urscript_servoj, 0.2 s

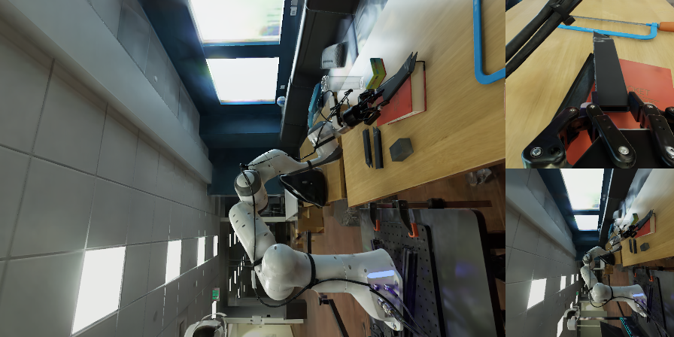R joints 35 61 -15 -94 -54 117 -34, 602 24 73, 16 -87 -46, -98 -18 -1, 43. Camera 193 -828 516, 18 98 4, 0 4 -100
servoj([0.6102, 1.0583, -0.2624, -1.6433, -0.9454, 2.0435, -0.5988])
rq_move(132)

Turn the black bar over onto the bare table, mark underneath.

servoj([0.5695, 0.8303, -0.2245, -1.8013, -0.9044, 2.1122, -0.6895])
rq_move(247)
